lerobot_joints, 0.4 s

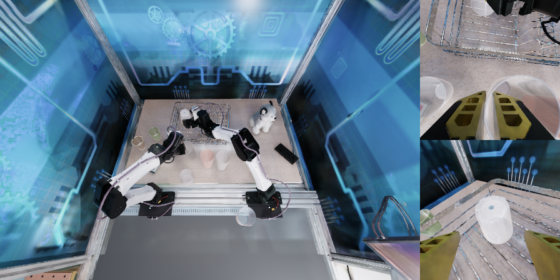R joints 41 134 97 16 -3 8, 494 133 121, 67 65 -36, 64 -75 -16, 86. L joints -34 64 47 -39 -12 -33, 258 172 140, 56 -13 -82, -1 -99 16, 8. Camera -170 -1 953, 51 0 -86, 0 -100 0
{"right_j1.pos": 40.9, "right_j2.pos": 133.8, "right_j3.pos": 97.1, "right_j4.pos": 15.5, "right_j5.pos": -2.8, "right_j6.pos": 8.0, "right_grip.pos": 92, "left_j1.pos": -34.1, "left_j2.pos": 63.9, "left_j3.pos": 46.5, "left_j4.pos": -38.6, "left_j5.pos": -11.7, "left_j6.pos": -33.5, "left_grip.pos": 9}

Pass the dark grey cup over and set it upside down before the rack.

{"right_j1.pos": 35.1, "right_j2.pos": 108.6, "right_j3.pos": 69.6, "right_j4.pos": 23.7, "right_j5.pos": -19.1, "right_j6.pos": 36.0, "right_grip.pos": 100, "left_j1.pos": -8.9, "left_j2.pos": 50.8, "left_j3.pos": 44.8, "left_j4.pos": -34.4, "left_j5.pos": 23.3, "left_j6.pos": -38.1, "left_grip.pos": 0}
